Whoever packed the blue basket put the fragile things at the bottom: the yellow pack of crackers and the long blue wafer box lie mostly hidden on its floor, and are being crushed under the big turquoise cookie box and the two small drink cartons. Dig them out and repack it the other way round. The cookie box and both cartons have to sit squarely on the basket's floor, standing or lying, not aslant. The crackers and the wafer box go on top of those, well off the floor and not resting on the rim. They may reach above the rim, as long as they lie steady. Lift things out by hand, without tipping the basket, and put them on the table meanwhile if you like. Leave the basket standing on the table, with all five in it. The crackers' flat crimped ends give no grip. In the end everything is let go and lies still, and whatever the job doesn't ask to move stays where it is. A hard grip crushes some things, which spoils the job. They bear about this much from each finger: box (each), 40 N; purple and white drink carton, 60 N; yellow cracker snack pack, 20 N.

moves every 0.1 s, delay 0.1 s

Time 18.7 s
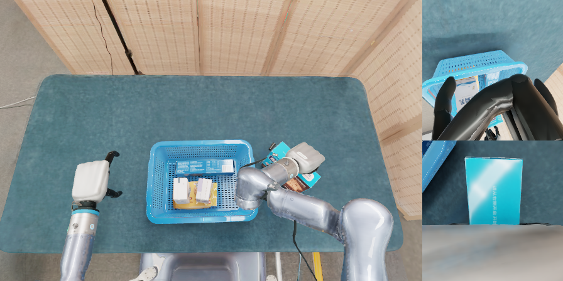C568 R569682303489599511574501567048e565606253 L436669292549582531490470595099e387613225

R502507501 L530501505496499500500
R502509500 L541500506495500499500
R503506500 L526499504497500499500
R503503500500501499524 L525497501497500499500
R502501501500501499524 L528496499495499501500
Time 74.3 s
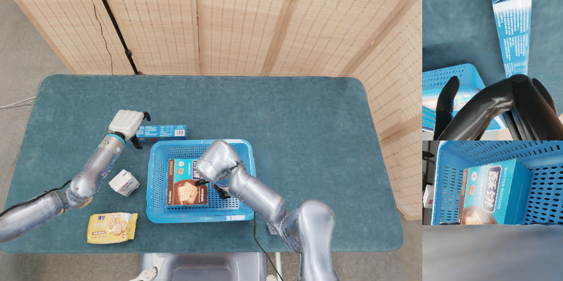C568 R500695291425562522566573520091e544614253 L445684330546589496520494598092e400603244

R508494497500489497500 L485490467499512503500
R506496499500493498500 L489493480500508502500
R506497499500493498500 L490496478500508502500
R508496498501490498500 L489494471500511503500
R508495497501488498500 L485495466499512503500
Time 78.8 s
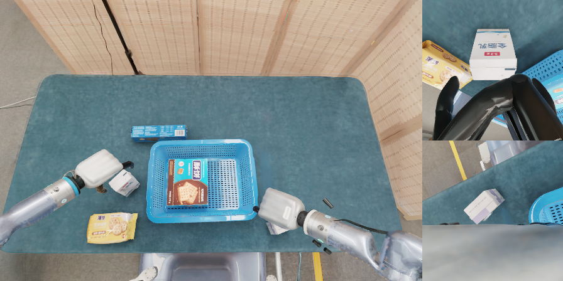C568 R552676265520596480409525533092e601568217 L430682292525594477569500572093e380615202

R511504491503481504500
R510507491503481504500
R508508491503480504500
R507510491502481504500
R507512492502481504500
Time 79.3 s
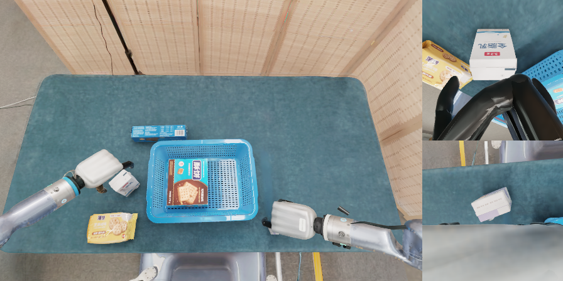C568 R558679262518598494402518502092e601572221 L430682292525594477569500572093e380615202

R504512493501482504500
R503511493501485504500
R501508495501488503500
R501505495500494502500
R501505497500494502500
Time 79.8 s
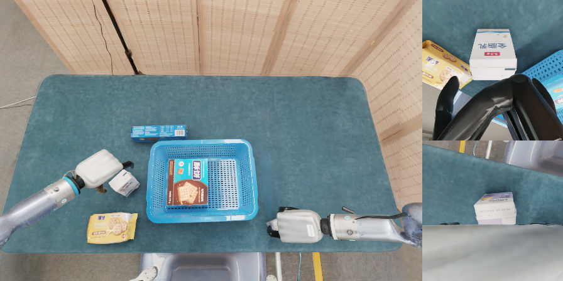C568 R560684260513599501404513477092e602583226 L430682292525594477569500572093e380615202

R502506497500492502500
R501507496500491502500
R501507496500490502500
R501505497500494502500
R499502498e502507498
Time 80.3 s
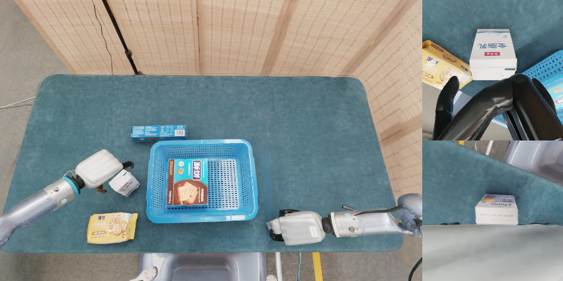C568 R561686259510599504407511464092e601589229 L430682292525594477569500572093e380615202

hold
hold
hold
hold
R501504499 L500503500
R501507500 L500506500
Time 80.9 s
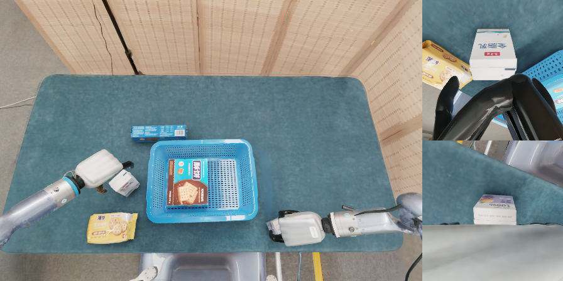C568 R561687259509600504408510463092e601591229 L430682292525594477569500572093e380615202

R500506500 L500506500
R500505499 L500506500
R500506499 L500507500
R500508499 L501507500
R500508499 L501507500
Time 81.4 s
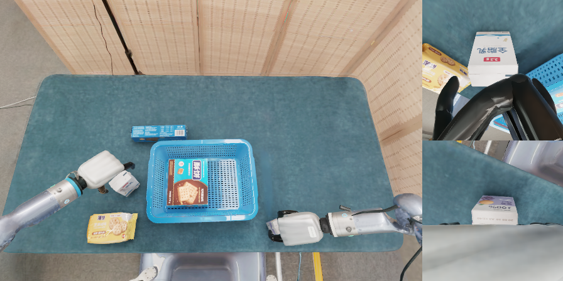C568 R561690259509600504407510463092e601594229 L430685292525594477569500572093e381618202

R501508499 L500508500
R501507499 L500507499
R500507499 L501507500
R500507499 L500507500
R500508499 L500507500
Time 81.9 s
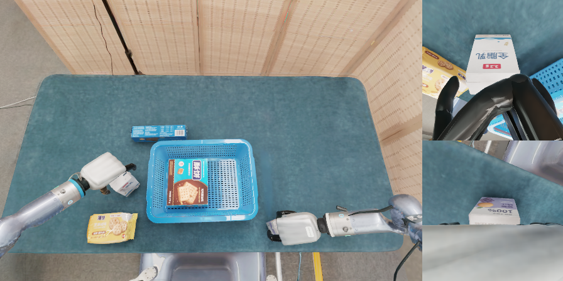C568 R561694259509600504407510463092e601597230 L430689292525594477569500572093e382621202

R500508498 L500507500
R499508498 L500507500
R500507499 L500506500
R500504499 L500503500
hold
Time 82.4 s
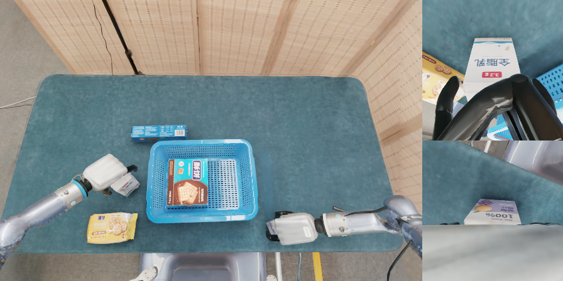C568 R561697259509600504407510463092e600600230 L430692292525594477569500572093e384623202

hold
hold
R500500499500500500460 L500500500500499500460
R500500499500500500460 L500500500500499500460
R500500500500500500476 L501500500500500500478
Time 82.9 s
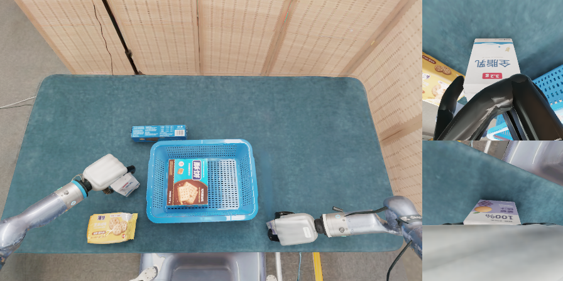C568 R561697259509600504407510463069e601600230 L430693292525594477568500573068e384623201

R500500500500500500493 L501500500500500500495
R500500500500500500493
R500499500500500500493
R500490500 L501491500500500500506
R500482500 L500482500
R500470503 L499469502
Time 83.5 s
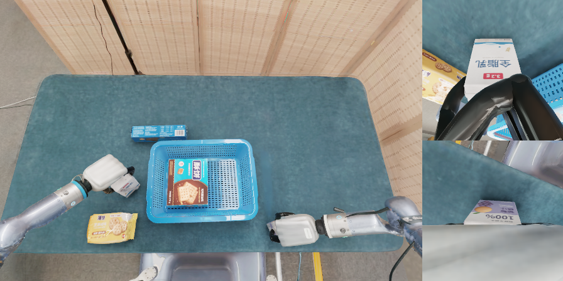C568 R561695258509600503408510463061e601598230 L430691291525594476568500573061e383621201

R499462504 L499462503
R499475504 L500475503
R499491503 L500491503
R499499501 L501498501
R499499501 L501498501
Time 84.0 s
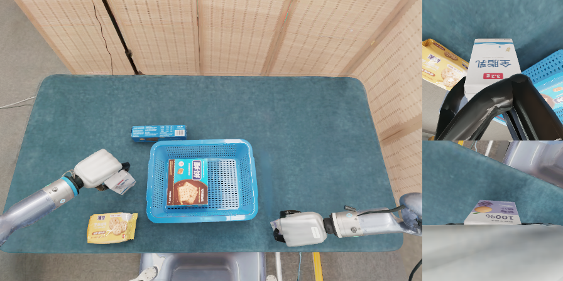C568 R562685259509599503408510463061e602589228 L430681291525594477569500573061e379613202

R499499501 L500498501
R498499501
R499499501
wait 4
R496485503500502500490
R493471505500504500490
R495478505
R493481506501503499490
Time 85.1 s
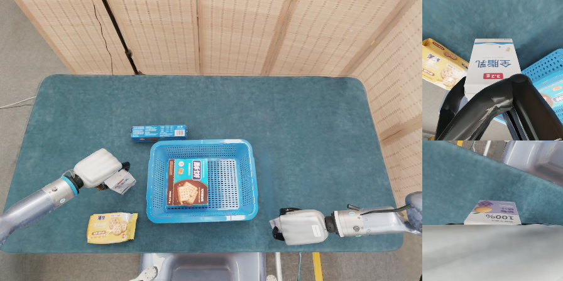C568 R559678260509600503406509466061e601583227 L430680292525594477568500573061e379613202

R487475506500504499490
R483467511501504500490
R490479508
R484487509501503500490
R476489512500504500490
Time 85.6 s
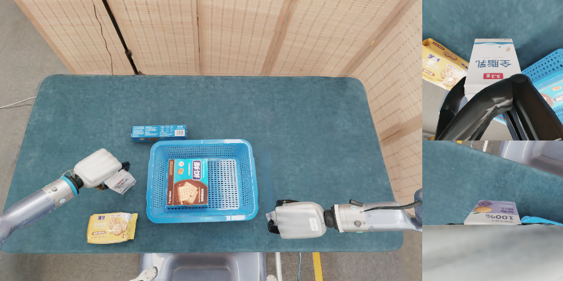C568 R553667263510599502405510472061e599573225 L430680292525594477568500573061e379613202

R469485516500504500490
R481491511501503500490e498495499
R479497510501503500490e500500500
R475502512500504499490
R466500515501504500490
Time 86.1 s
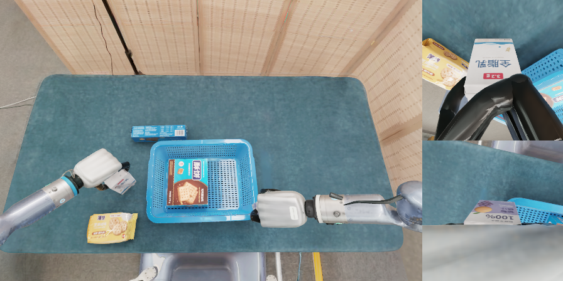C568 R541663269510599501403510479061e597570226 L430680292525594477568500573061e379613202

R477499510
R479506508500503500490
R475514511500504500490
R468515512500504501490
R480510508
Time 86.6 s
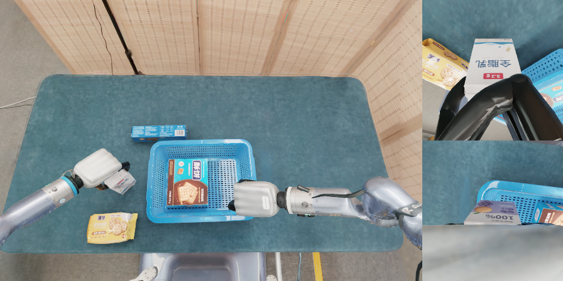C568 R528666275510599501401510486061e594573231 L430680292525594477568500573061e379613202

R487517504500502500490
R489529504500504499490
R488535504499505500490
R492523502499503500490e504525504
R495523501499503500490e504527502 L503490500500502500500
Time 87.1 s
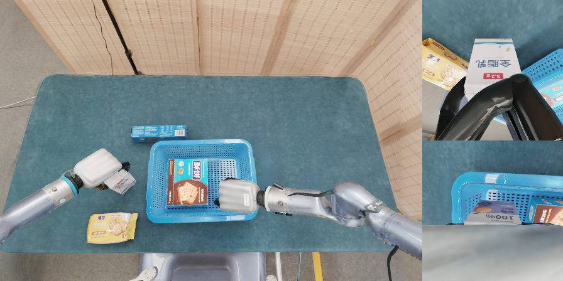C568 R520678278510600500401510492061e593583237 L430680292525594477568500573061e379612202

R496531503501503500490 L505481501500504500500
R497533501500503499490 L507479502500505500500
R498524500 L511475501500506500500
R499518500 L515470500500508500500
R501517499 L517468501501508500500
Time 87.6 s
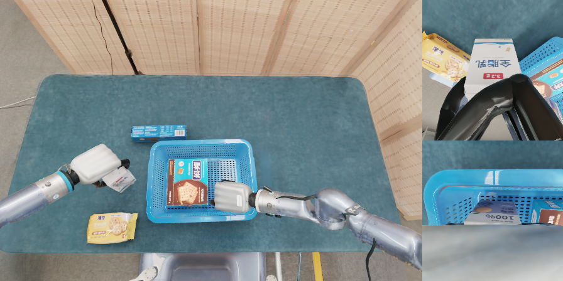C568 R518690279510599500401510496061e594595238 L432670292523594475573500568061e378606205

R501514498 L523475501500508500500
R501512498 L530479501500509500500
R500510498 L531482500500509500500
R500506498500500500518 L532489500500508500500
R501503499500500500518 L535495500500508501500
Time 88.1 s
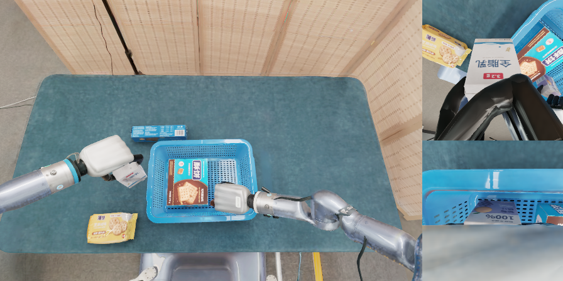C568 R518696279510599500401510496062e593600238 L445658293520594472582499557061e378599213

R501501500500500500507 L536497501500509501500
R501495500500500500505 L535499502501508500500
R501489499 L535502502500507500500
R501486500 L535503501500508501500
R501483500 L536503502500508500500
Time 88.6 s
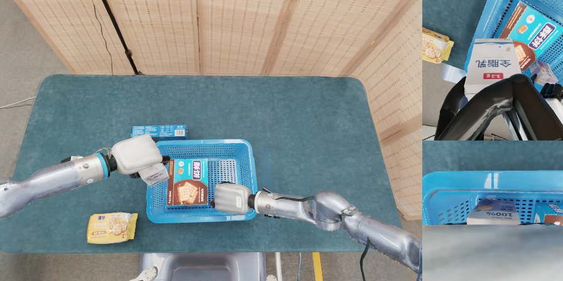C568 R519693279510600500401510496067e594598238 L463657293516594470589499545061e383597225

R501479500 L536504502500507500500
R500478501 L535505502500507500500
R513480496501500499527 L535505502500507500500
R524481489501499499527e516483479 L535506502500507501500
R529483487500500499514e518484476 L535506501500507501500
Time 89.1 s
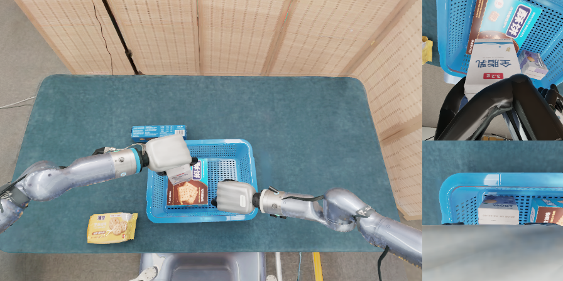C568 R521682277510600500401510496085e596589235 L481659294512594468594499534061e392599237

R530485487501500499505 L534506501500507500500
R531486486 L533507501500507500500
R532486485 L534508501500507501500
R522491490 L522506500500505501500
R521491489 L522506500500505500500
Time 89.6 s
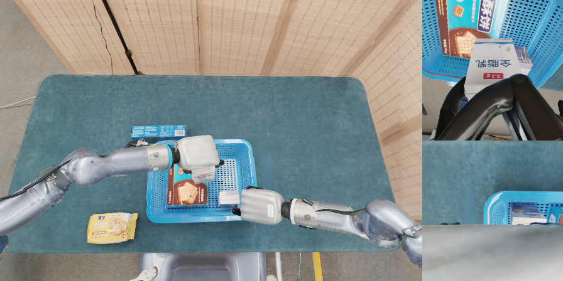C568 R535674271510599500401510496091e603580223 L498662295508594467597499523061e404603247

R526488486 L527508501500506500500
R532487485 L535506500499508500500
R521492490 L524504499499506500500
R510498496 L524507500499507500500
R502501498 L529514500500510500500
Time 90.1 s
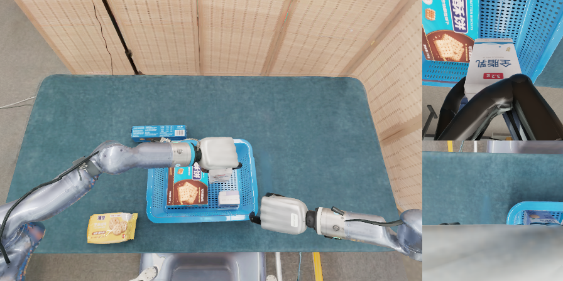C568 R546669266510600500401510496091e605574216 L510665296504594467599500512061e416607252

R502501499 L526511497499508500500
R502501499 L513520496498504500500
R501501499 L503530500
R501502500 L500536497
L500522497
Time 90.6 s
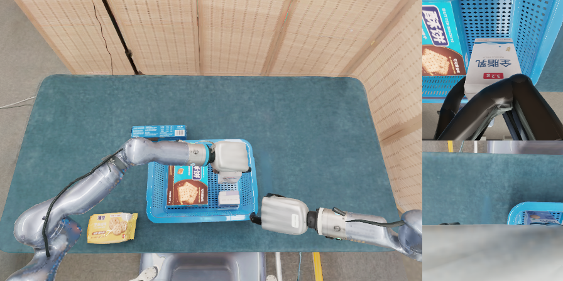C568 R546669266510599500401510496091e605574216 L517676296501594467600500503061e428615254

L500517498
L501518499
L500520498
L500516498
L501512498
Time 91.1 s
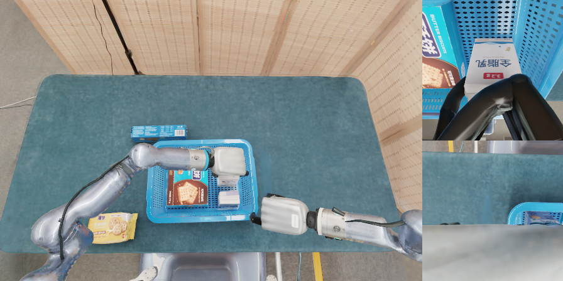C568 R546669266510599500401510496091e605574216 L517685296501594467600500503061e431620252

L502507497
L502506497
L501506498
L501508498
L502507498
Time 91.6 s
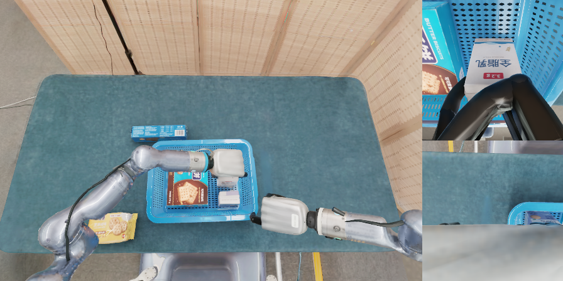C568 R546669266510599500401510496091e605574216 L517689296501594467600500503061e433622251

L502507497
L502505497
L501502498499500500521
L501502497500501500521
L501502497500501500509
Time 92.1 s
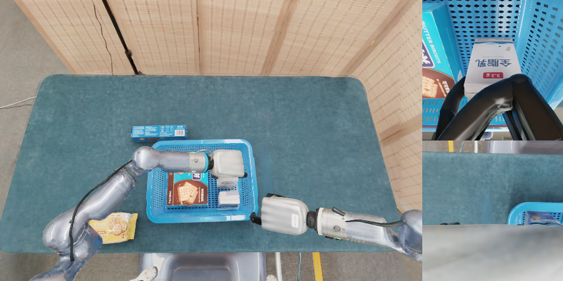C568 R546669266510599500401510496091e605574216 L517691296502594466600499504066e434624251

L501502497
L500502498
L500502498
hold
hold
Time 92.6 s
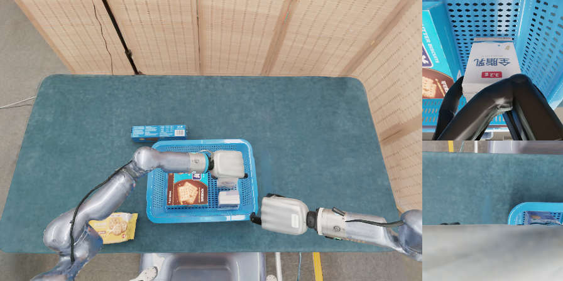C568 R546669266510599500401510496091e605574216 L517691296502594466600499503069e434623251

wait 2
L500491500
L500482500
L499472502
L497469502
L489476499500493500526
L480486495498485500526
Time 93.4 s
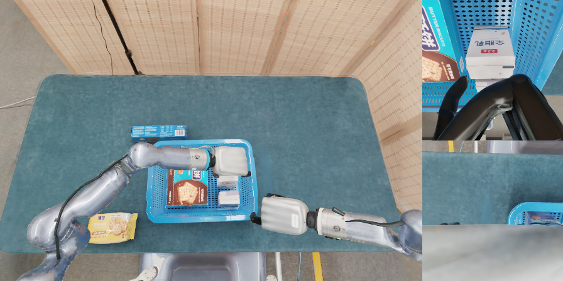C568 R546669266510599500401510496091e605574216 L518680294503593465600499505076e428618252

L469493492498483501513
L465494491499484500505
L474497495500490500500
L475498494500490500500
L470497489498487499500
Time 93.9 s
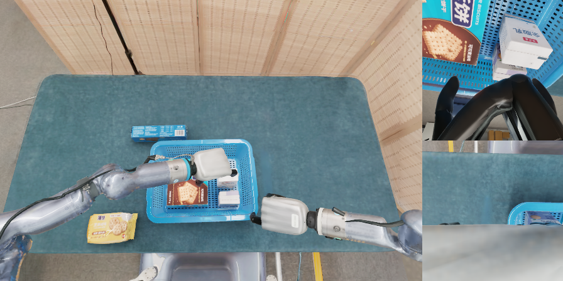C568 R546669266510599500401510496092e605574216 L505676290513591461595499530093e409607249

L469499491500489501500
L469499491499489500500e494455499
L468497490499488499500e493464494
L468500490498488499500
L470500489497487498500
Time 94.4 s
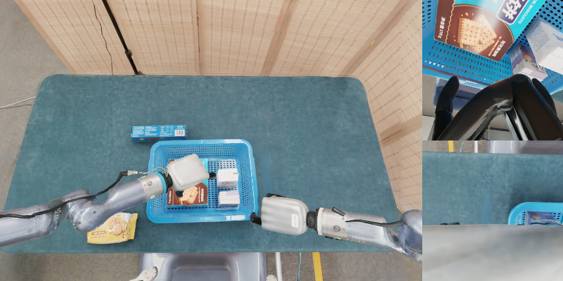C568 R546669266510599500401510496092e605574216 L490675284522590463587499550093e402588247

L467500488497486498500
L467501488497487499500
L468502489498487498500
L466503488498486498500
L468503488497487498500
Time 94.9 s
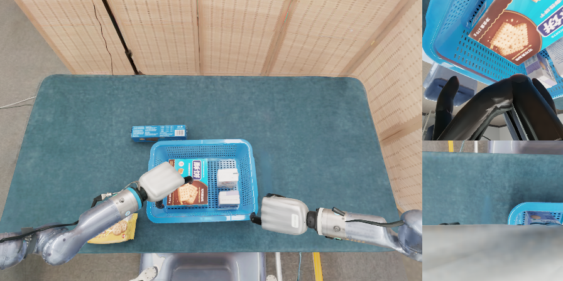C568 R546669266510599500401510496092e605574216 L475675278533588465574499568093e395584240

L469503489498487498500
L466504488498486498500
L469505488498487498500
L469506488498487498500
L468506487498486498500
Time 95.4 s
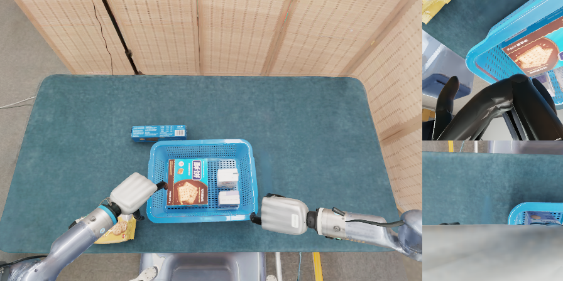C568 R546669266510599500401510496092e605574216 L459677272544585471556499583093e386585229

L469506488498487498500
L470507488499487497500
L468509487499486497500
L472510488499488498500
L472511489499488498500
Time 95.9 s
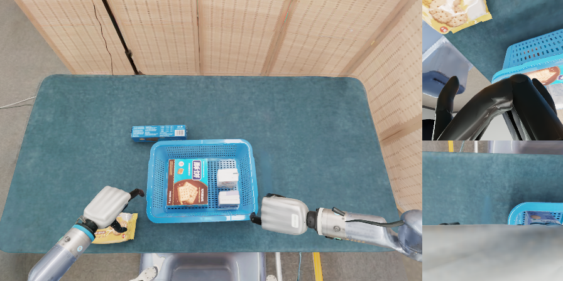C568 R546669266510599500401510496092e605574216 L444681266553582480536499593093e379589216

L470512488499486497500
L472511488499487498500
L476511489499488498500
L478512491500488498500e498511486
L480512491499489498500
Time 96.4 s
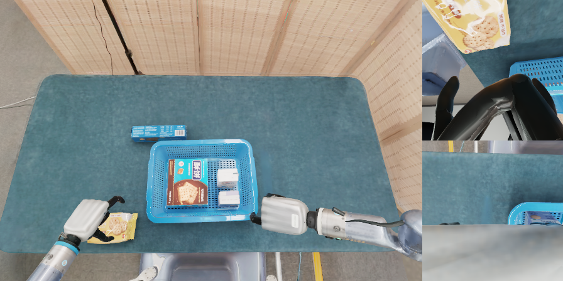C568 R546669266510599500401510496092e605574216 L431687260560579492515499599093e376594206

L486508494500493499500
L489507495500494499500
L491507496500493499500
L491507496500493499500
L492506496500494499500
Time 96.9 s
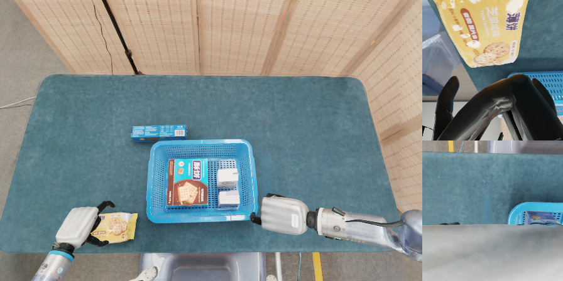C568 R546669266510599500401510496092e605574216 L425691258563578499502499600093e376598201

L493505497499495499500
L494505497499496499500
L493505497500495499500
L494505498500496499500
L497503499
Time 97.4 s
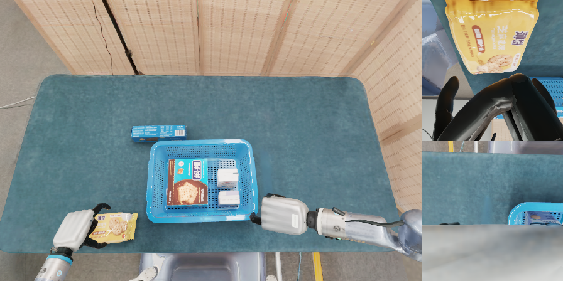C568 R546669266510599500401510496092e605574216 L422693256564577504494500600093e376601199

L498501499
hold
hold
L499503500
L500506500500501500500
L501505500
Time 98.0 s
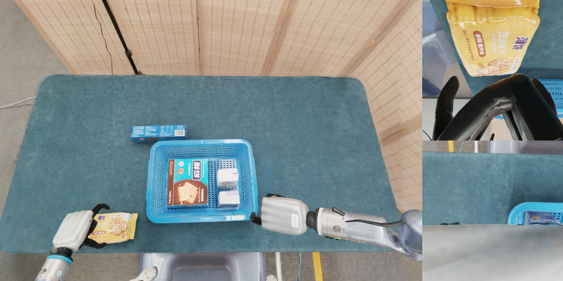C568 R546669266510599500401510496092e605574216 L421695256564577504493500600093e376602199

L501505500
L501506500
L501508500
L501508500
L501507500
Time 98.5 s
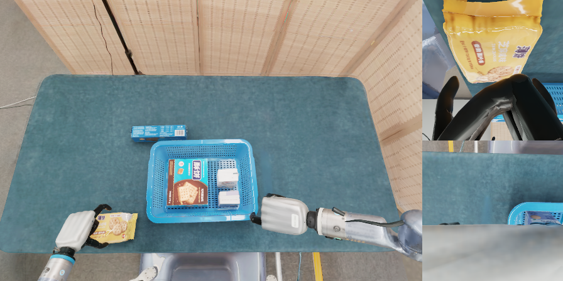C568 R546669266510599500401510496092e605574216 L421698256564577504494500600093e377605199

L501506500
L501507500
L501508500
L501508500
L501507500
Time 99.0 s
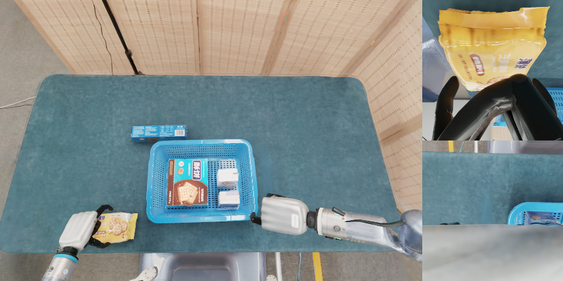C568 R546669266510599500401510496092e605574216 L421702256564577504494500600093e377608199

L501507500
L501507500
L501504500
hold
hold
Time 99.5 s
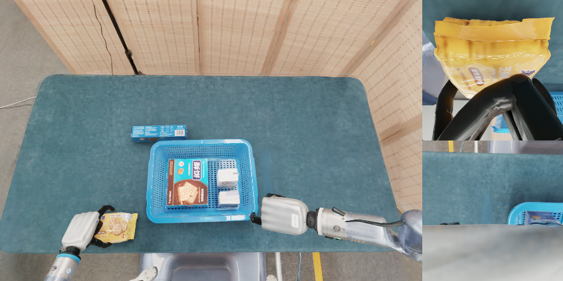C568 R546669266510599500401510496092e605574216 L422704256564577504494500600093e378611199

hold
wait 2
L500500499500501500491
L500500500500501500491
L499500500500500501483
L499499500500500500483
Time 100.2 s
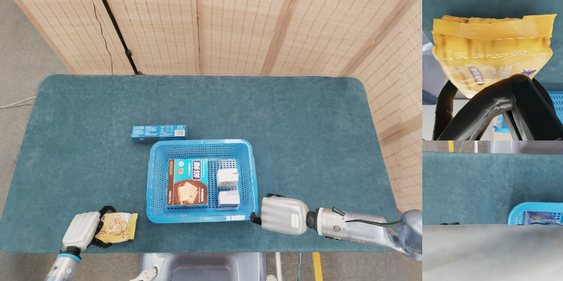C568 R546669266510599500401510496092e605574216 L422704256564577503495500600085e378611199

L500499500500500500484
L500500500500500500491
hold
hold
hold
